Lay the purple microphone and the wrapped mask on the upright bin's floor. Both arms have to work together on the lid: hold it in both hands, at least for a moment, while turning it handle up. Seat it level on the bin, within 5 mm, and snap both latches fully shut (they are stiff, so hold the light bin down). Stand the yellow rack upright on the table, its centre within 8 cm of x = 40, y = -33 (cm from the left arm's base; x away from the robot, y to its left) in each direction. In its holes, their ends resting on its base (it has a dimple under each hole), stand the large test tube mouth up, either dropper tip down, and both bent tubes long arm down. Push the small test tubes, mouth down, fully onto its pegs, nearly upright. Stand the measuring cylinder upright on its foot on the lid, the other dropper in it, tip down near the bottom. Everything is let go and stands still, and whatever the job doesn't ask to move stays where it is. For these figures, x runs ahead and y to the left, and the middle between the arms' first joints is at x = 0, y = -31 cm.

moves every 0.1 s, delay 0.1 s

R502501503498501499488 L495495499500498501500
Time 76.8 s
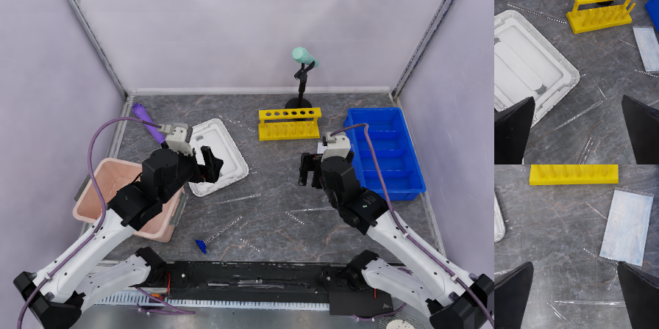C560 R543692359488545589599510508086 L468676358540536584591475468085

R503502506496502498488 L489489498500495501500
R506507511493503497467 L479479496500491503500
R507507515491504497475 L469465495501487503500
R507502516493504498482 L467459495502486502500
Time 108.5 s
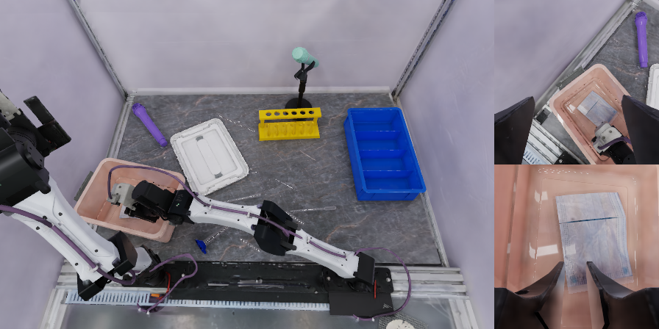C560 R406725337420556522520490597023 L384628340446550568579500562085

R502504500
R502505500
R501504500
R500503500
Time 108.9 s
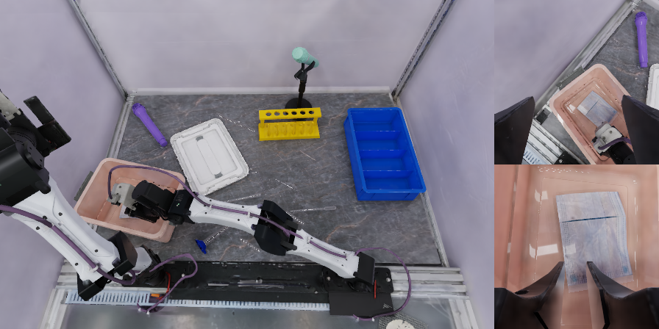C560 R406725337420556522520490598023 L384628340446550568579500562085

R498498501500500501500
R496493502501499503500
R493484504501499506500
R489475505502499509500
R486465508503498512500
R483457510503498515500
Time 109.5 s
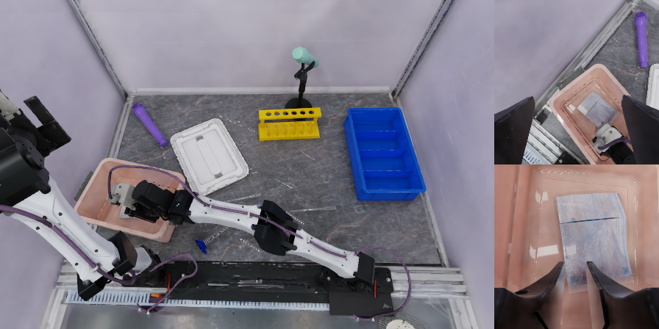C560 R406725337420555522519490598023 L384628340446550568579500562085

R485446511504498517500 L501504507500500499500
R487441511504498518500 L501507513501500498500
R493441509504498517500 L501516524501500496494
R497442507504498516500 L500520533503499496494
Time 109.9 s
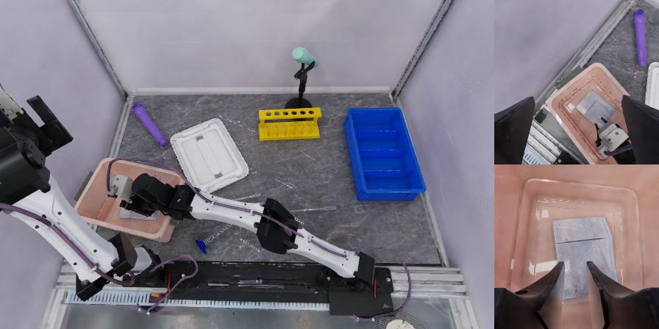C560 R403714340414545522520490597023 L384630342448551569580500560085

R500451505504498514500 L499518533504498497495
R501456505503498512500 L497516535506497498495
R502461506503498511500 L496514536508496498500
R503464506503498510500 L497516536508496498500
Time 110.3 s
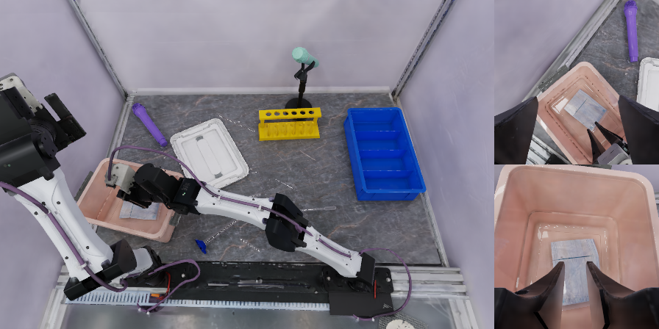C560 R404699341409534523521490597023 L386639351453555569581496558077

R511469507502501507500 L498518537508496497500
R518470507501503506500 L497519538508496497500
R522472507501504504500 L498519538508496497500
R529474509500506503500 L498520538508497498493
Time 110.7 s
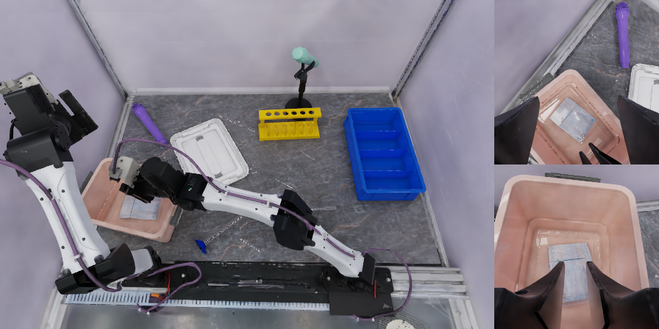C560 R408692342408531523521490597023 L387648362456556570581491558076

R533478512499508501500 L498520539508497498493
R539486514497510499500 L498523540508497497495
R527491513498509499500 L497514530506497498500
R529496513497510498500 L497517531506497498500
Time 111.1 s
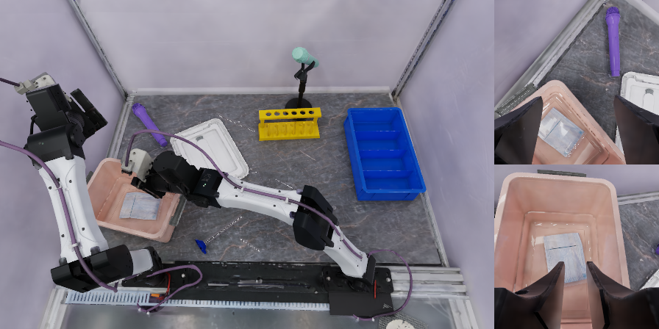C560 R419685344409531528526490596023 L388656372458555572580486558069

R531500512496511496500 L497520532505498498500
R540507512495512494500 L499527536504498497500
R544504514495513493500 L500532539503498496500
R547502515495513494500 L500532540504498496500
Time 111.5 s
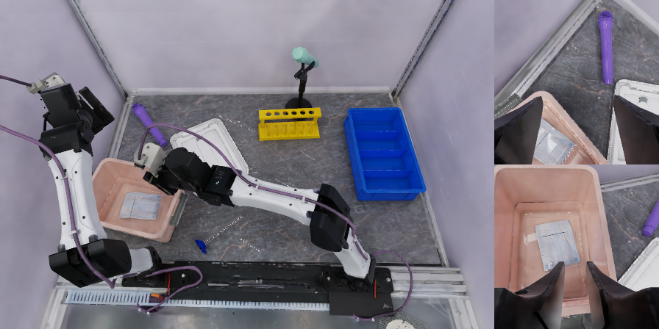C560 R429682346412534534533491594023 L388663380459554573580482558069

R547503514495513494500 L500532539505498496500
R547508513494512493500 L500530538505498496500
R546512513493512492500 L500530539506498496500
R545513513493512492500 L501530540505499496500
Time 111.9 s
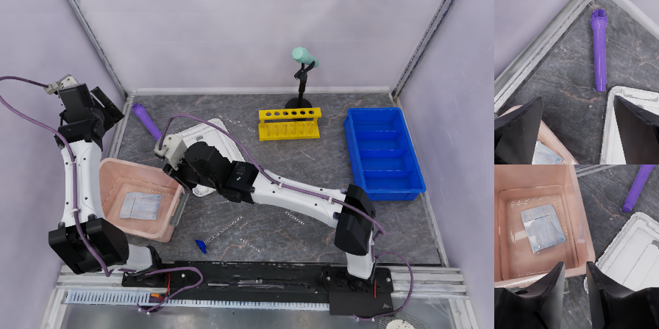C560 R444678348417538542543493590023 L389674391462555574579478558069

R547515512493512492500 L501533539505499496500
R548516512493512491500 L502532539505499495500
R548515511493512491500 L503533538505499495500
R548515512493512491500 L504533537505500495500
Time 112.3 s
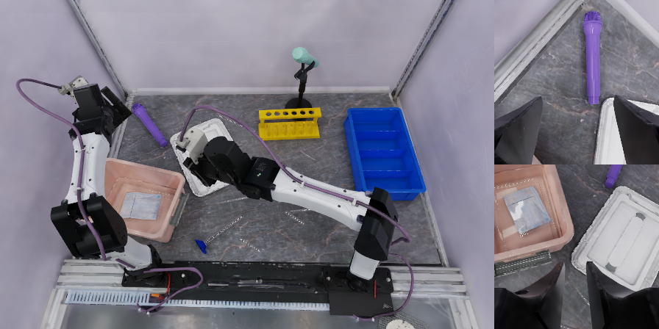C560 R458678351424543548551495586023 L389684401463556575577474558069

R549517511492512491500 L505534537505500495500
R549519511492512491500 L505535537504500495500
R535519508493510492500 L505524527504500496500
R534519508493510492500 L505525526504500496500
